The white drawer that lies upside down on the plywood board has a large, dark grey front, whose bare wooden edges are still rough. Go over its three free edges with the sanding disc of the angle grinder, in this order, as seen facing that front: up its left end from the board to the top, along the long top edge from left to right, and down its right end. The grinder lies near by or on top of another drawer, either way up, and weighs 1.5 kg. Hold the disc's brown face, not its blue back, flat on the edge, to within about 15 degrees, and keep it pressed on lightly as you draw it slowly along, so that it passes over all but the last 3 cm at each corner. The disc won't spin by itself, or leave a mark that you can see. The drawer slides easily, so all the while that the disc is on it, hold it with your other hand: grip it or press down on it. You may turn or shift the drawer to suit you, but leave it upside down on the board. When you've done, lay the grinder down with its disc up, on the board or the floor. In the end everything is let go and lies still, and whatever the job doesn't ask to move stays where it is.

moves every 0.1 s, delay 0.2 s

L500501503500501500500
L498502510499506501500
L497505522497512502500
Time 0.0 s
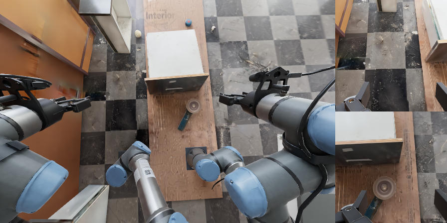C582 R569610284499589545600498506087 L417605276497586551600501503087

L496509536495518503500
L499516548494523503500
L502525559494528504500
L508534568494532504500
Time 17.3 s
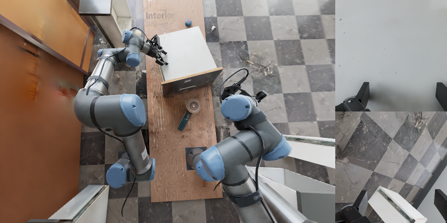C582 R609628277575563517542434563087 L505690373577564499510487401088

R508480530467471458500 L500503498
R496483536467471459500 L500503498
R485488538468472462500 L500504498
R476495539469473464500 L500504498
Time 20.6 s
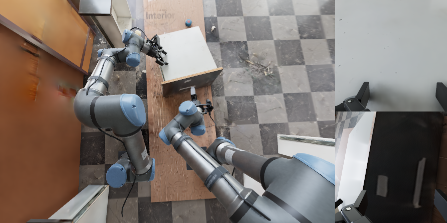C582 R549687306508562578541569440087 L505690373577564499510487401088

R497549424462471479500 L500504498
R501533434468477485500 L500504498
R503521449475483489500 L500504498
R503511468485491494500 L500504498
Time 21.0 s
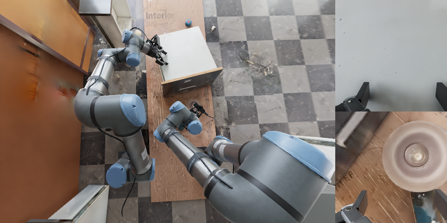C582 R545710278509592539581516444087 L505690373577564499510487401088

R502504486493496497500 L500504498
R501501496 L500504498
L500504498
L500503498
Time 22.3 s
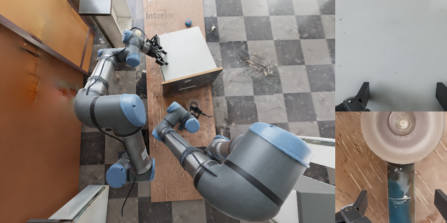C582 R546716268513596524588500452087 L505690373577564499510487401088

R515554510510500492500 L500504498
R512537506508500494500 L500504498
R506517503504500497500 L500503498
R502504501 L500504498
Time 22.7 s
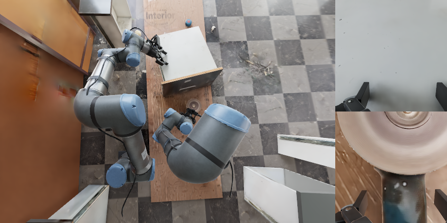C582 R550735272523591535588497452087 L505690373577564499510487401088

L500504498
L500503498
L500503498
L500504498
L500504498
L500504498
L500504498
R500500500500500500460 L500504498
R500500500500500500460 L500504498
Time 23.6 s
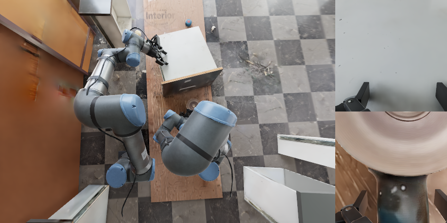C582 R551738272524590537588496452087 L505690373577564499510487401088

R500500500500500500460 L500504498
R500500500500500500460 L500503498
R500500499500500500460 L500504498
R500500500500500500460 L500504498
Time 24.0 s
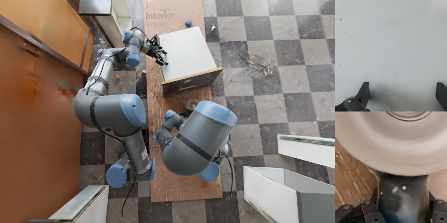C582 R551738272524590537588497452057 L505690373577564499510487401088

R500500500500500500460 L500504498
L500503498
L500503498
L500504498
L500504498
R500490500 L500504498
R500480500 L500504498
R500462500 L500504498
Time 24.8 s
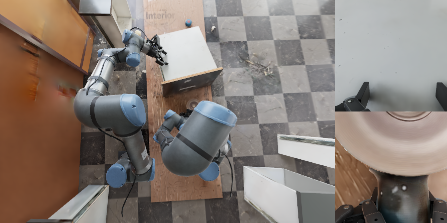C582 R551737272524590537588496452057 L505690373577564499510487401088

R500453500 L500503498
R500465500 L500503498
R500486500 L500504498
L500504498
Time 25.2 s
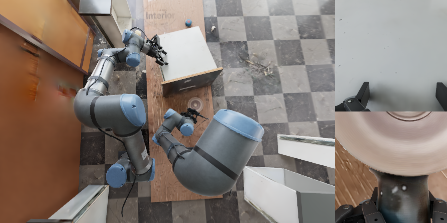C582 R551724272524590537588496452057 L505690373577564499510487401088

L500504498
L500503498
L500504498
L500504498
L500504498
R494496501499499504490 L500503498
R488492502499498509490 L500503498
R483490503499498511490 L500504498
R484491503500498510490 L500504498
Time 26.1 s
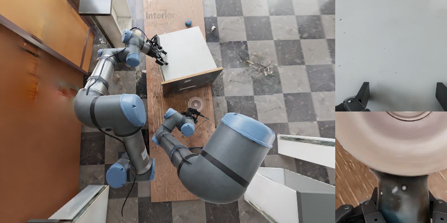C582 R550722272521591537588498453057 L505690373577564499510487401088

R484492502499498509490 L500504498
R484492503500498510490 L500504498
R488494502500498507490 L500503498
R488495502500498507490 L500503498
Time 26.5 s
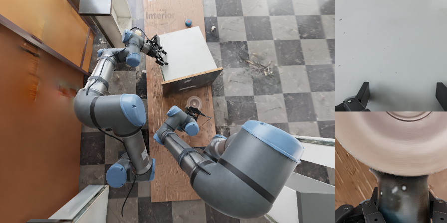C582 R544719273509593536589509455057 L505690373577564499510487401088

R487495500499498507490 L500504498
R483494501499498509490 L500504498
R482493501500498509490 L500504498
R485494502500498507490 L500504498
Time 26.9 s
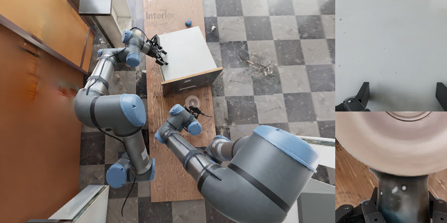C582 R539717273499594535588517457057 L505690373577564499510487401088

R484495501500499507490 L500503498
R484496501500499507490 L500503498
R482495500500498509490 L500504498
R483495500500498508490 L500504498
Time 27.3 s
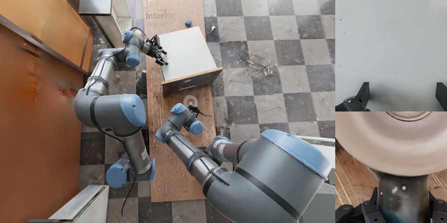C582 R534716273490593534587525458057 L505690373577564499510487401088

R483495500500498508490 L500504498
R488497500500499505490 L500504498
R487497500500498506490 L500503498
R486497499500499506490 L500503498
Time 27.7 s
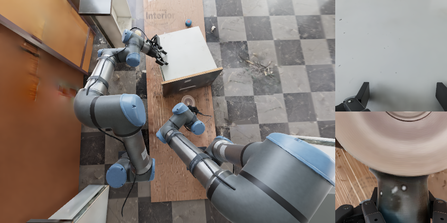C582 R528714273480592534585533460057 L505690373577564499510487401088

R482496500500498508490 L500504498
R482496499499498507490 L500504498
R482496499499498507490 L500504498
R485496500500499506490 L500504498
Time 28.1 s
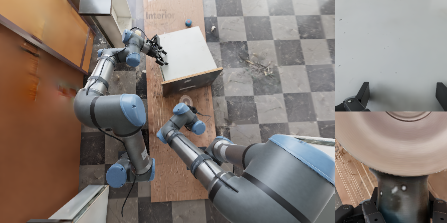C582 R523714272473590533583539461057 L505690373577564499510487401088

R485497500500499506490 L500504498
R484498499500498507490 L500503498
R482498499500498508490 L500503498
R482498499500499507490 L500504498
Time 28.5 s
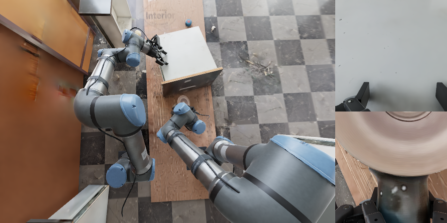C582 R518713272465588532581545462057 L505690373577564499510487401088

R483498499500499507490 L500504498
R483498498499498506490 L500504498
R484498499500498507490 L500504498
R483499499500498506490 L500503498
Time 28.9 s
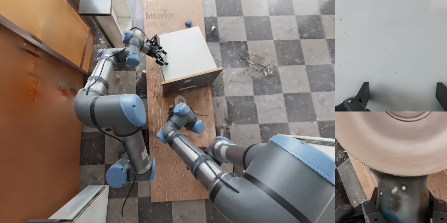C582 R512712271457585531577552463057 L505690373577564499510487401088

R482499499500499507490 L500504498
R481499498499498507490 L500504498
R482499498499498507490 L500504498
R482499499500498507490 L500504498
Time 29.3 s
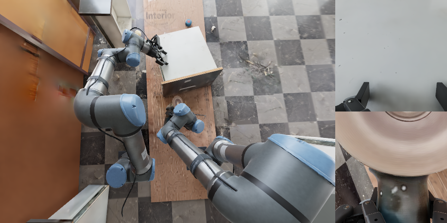C582 R506712271450582529574558465057 L505690373577564499510487401088

R482499500500499507490 L500504498
R482499499500498507490 L500503498
R482500498499498507490 L500503498
R482500498499498507490 L500504498
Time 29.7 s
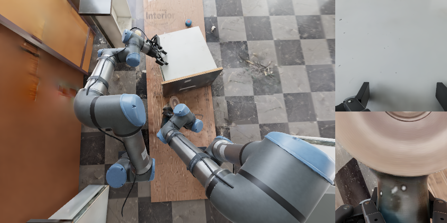C582 R500712271443577528569564466057 L505690373577564499510487401088

R482500499499499507490 L500504498
R482499499500498507490 L500504498
R482500500500498507490 L500504498
R482500500500498507490 L500504498
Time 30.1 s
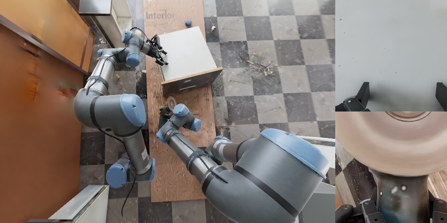C582 R494712270436572526564569466057 L505690373577564499510487401088

R482501500500498507490 L500504498
R482500500500498508490 L500504498
R482501500499498508490 L500503498
R485500500499499506490 L500504498
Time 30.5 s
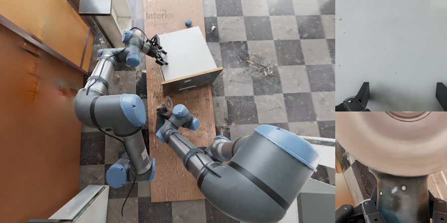C582 R488713270429567524559574467057 L505690373577564499510487401088

R485500502500498506490 L500504498
R484500503500498507490 L500504498
R482501504500498509490 L500503498
R482500504499498509490 L500503498
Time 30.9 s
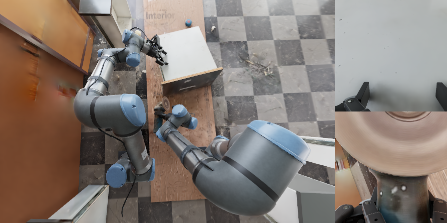C582 R483713270424561522553578468057 L505690373577564499510487401088

R482500504500498509490 L500504498
R484501506500498509490 L500504498
R484502508500498509490 L500504498
R486502510499498509490 L500503498
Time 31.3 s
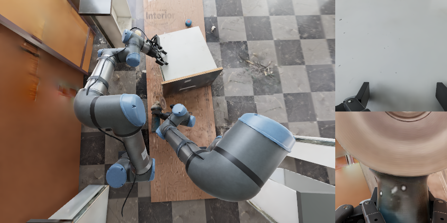C582 R477714271417553520545583468057 L505690373577564499510487401088

R485501510499497509490 L500504498
R489500508500498507490 L500504498
R492501510500498507490 L500504498
R495501513500499508490 L500503498
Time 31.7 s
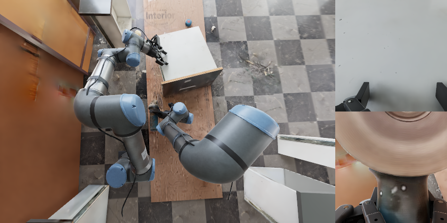C582 R472715274412544517537587468057 L505690373577564499510487401088

R495502516500498509490 L500503498
R495501515500498508490 L500504498
R495501515500498508490 L500504498
R497500510500499505490 L500504498
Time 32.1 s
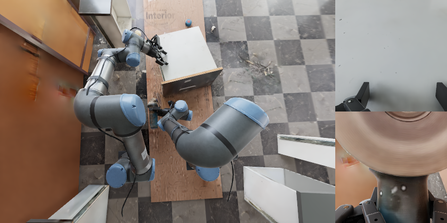C582 R470716279408535515529590468057 L505690373577564499510487401088

R499499509500499504490 L500503498
R501499509500499503490 L500503498
R502499513500499504490 L500504498
R501500511501499504490 L500504498
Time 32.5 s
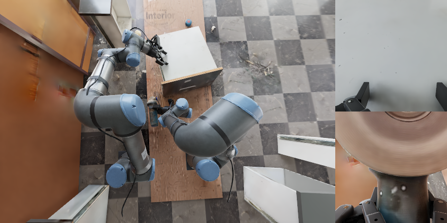C582 R469717282406530514524592468057 L505690373577564499510487401088

R501499510501499504490 L500504498
R501499508500499503490 L500504498
R501499508500499503490 L500504498
R500499507 L500504498
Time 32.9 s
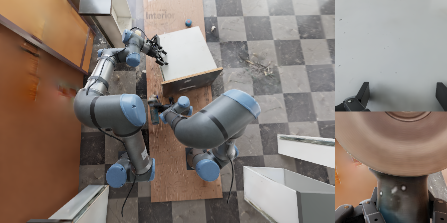C582 R470717286404526513520593468057 L505690373577564499510487401088

R500499506 L500504498
R500498505500499502490 L500503498
R501499504 L500503498
R501499505 L500504498
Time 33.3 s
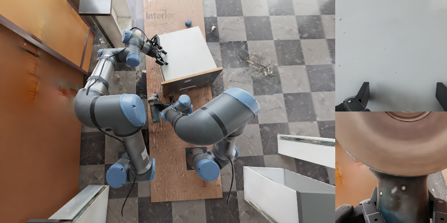C582 R471717288404524512519593468057 L505690373577564499510487401088

R501499505 L500504498
R501499504501500502490 L500504498
R500499503 L500504498
R500498503 L500503498
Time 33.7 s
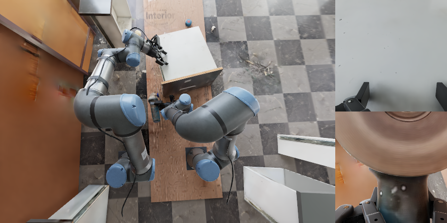C582 R471717290403523512518593468057 L505690373577564499510487401088

R500499503 L500503498
R501499503 L500504498
R500499503 L500504498
R501498503500499501490 L500504498
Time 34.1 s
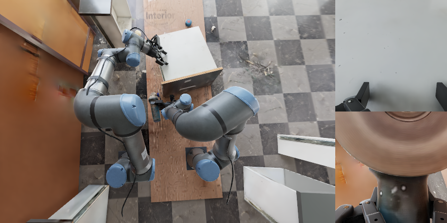C582 R472718291403521512517593468057 L505690373577564499510487401088

R500498504 L500504498
R501499504 L500504498
R500499503501500501490 L500503498
R500499503 L500504498
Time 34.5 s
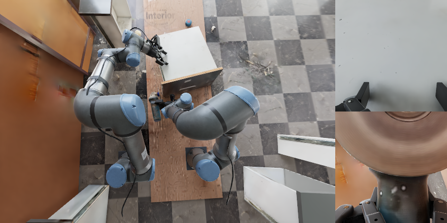C582 R472717292403521511516593467057 L505690373577564499510487401088

R500499503 L500504498
R500499502 L500504498
L500503498
R499498501 L500504498
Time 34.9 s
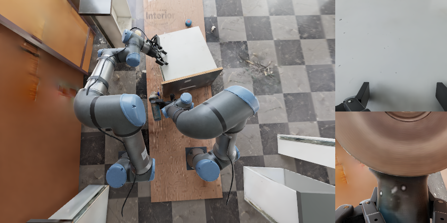C582 R473718293403520512516593468057 L505690373577564499510487401088

R499498501 L500504498
R499498501 L500504498
L500504498
L500503498
L500503498
L500504498
L500504498
L500504498
L500504498
R501500500 L500503498
R502500500 L500503498
R503500500 L500504498
R503500500 L500504498
R503500501 L500504498
R503501500 L500504498
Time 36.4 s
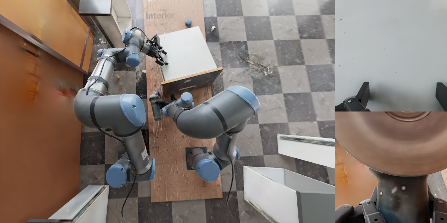C582 R473717293403520511515594468057 L505690373577564499510487401088

R503501501 L500503498
R503501500 L500504498
R503501500 L500504498
R503502500499499500490 L500504498
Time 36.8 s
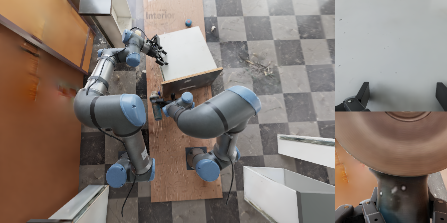C582 R474717294403520512515594469057 L505690373577564499510487401088

R503501500 L500504498
R503502500 L500503498
R503502499 L500503498
R503502500 L500504498
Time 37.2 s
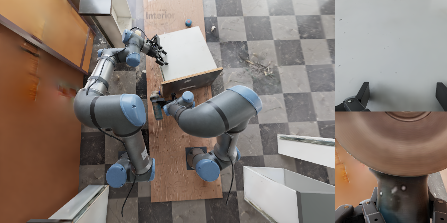C582 R475717294402519511515594468057 L505690373577564499510487401088

R503502500 L500504498
R503502500 L500504498
R503502499 L500504498
R503502499 L500503498
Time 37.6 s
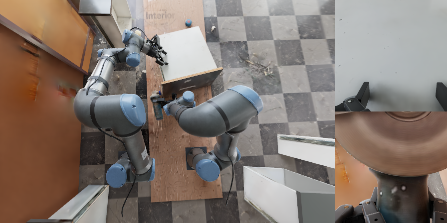C582 R476717294402519511515594469057 L505690373577564499510487401088

R503502500 L500503498
R503502500 L500504498
R503502500 L500504498
R503503499 L500504498
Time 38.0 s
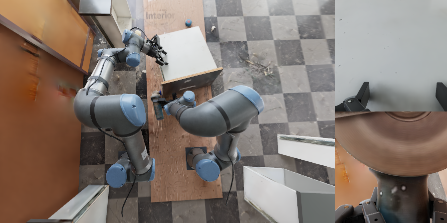C582 R477717294402519511515594468057 L505690373577564499510487401088

R504503500 L500504498
R504503500 L500504498
R500500500 L500504498
R500500500 L500504498
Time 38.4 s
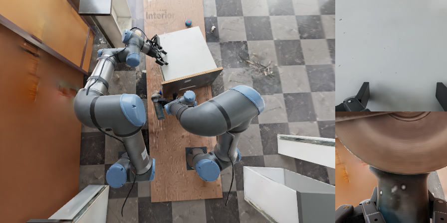C582 R478717295402519511515594469057 L505690373577564499510487401088

L500503498
L500503498
L500504498
L500504498
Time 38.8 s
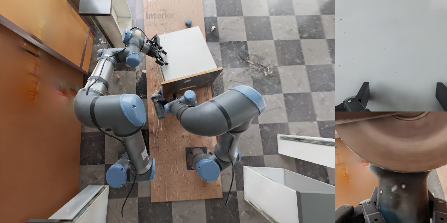C582 R478717295403520511515594468057 L505690373577564499510487401088

R500501500501503499490 L500504498
R500502500502506498490 L500504498
R499502500502507497490 L500503498
R499501500501507497490 L500503498
R499501501501507497490 L500504498
R500501500501508497490 L500504498
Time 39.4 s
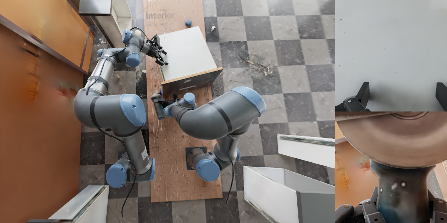C582 R478717295404522517516594469057 L505690373577564499510487401088

R500502501501508497490 L500504498
R500502500501508497490 L500504498
R500499501501506498490 L500504498
R500495501501503499490 L500504498
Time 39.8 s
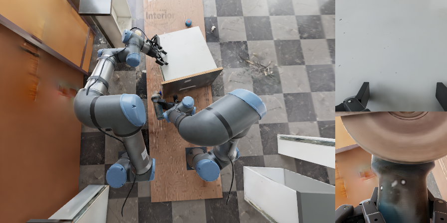C582 R478718295407525527516594469057 L505690373577564499510487401088

R500493502 L500504498
R500493501 L500504498
R500493502500501500490 L500504498
R500493502 L500504498
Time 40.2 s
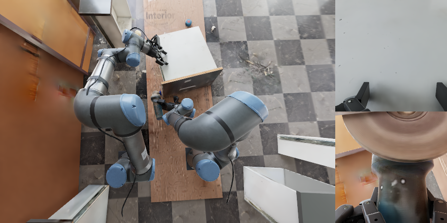C582 R478716296408526531516594469057 L505690373577564499510487401088

R500493502500502500490 L500504498
R500494501 L500504498
R500491501 L500504498
R500490501500501499490 L500504498
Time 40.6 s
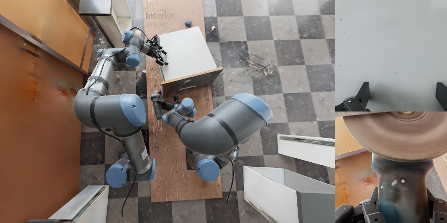C582 R478714296409526532516594469057 L505690373577564499510487401088

R500487502 L500504498
R500488503 L500504498
R500488502 L500504498
R500487503 L500504498
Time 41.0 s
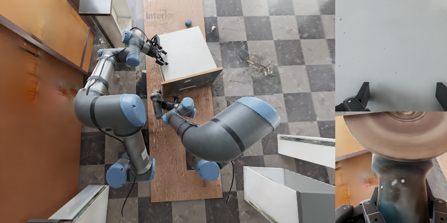C582 R478710297409527533516594469057 L505690373577564499510487401088

R499487502501501500490 L500504498
R499487503 L500504498
R499487502 L500504498
R500488502 L500504498
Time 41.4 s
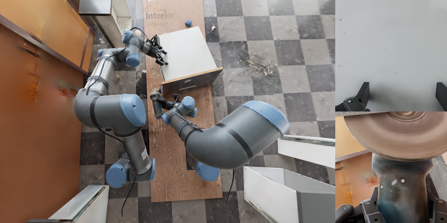C582 R477706297410527533516594469057 L505690373577564499510487401088

R500487502500501500490 L500504498
R500487503 L500504498
R500487503 L500504498
R499488502 L499504498
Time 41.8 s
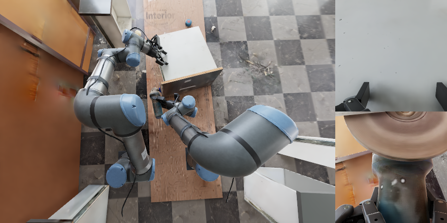C582 R477701298410527534516594469057 L505690373577564499510487401088

R499487502501501499490 L499504498
R499487503 L500504498
R499487503 L500504498
R499487503 L500504498
